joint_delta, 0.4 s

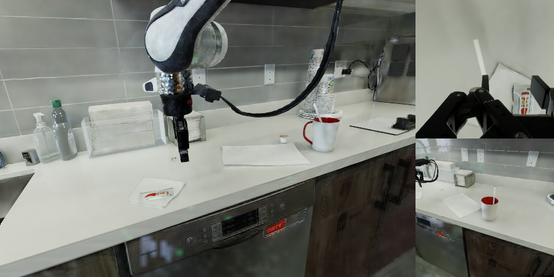R joints 4 20 21 -107 -14 127 -46, 581 249 94, 2 -4 -100, -98 21 -3, 54. Camera 42 398 314, 88 -36 -31, -40 -92 -5

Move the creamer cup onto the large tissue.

R416478459544527419375499
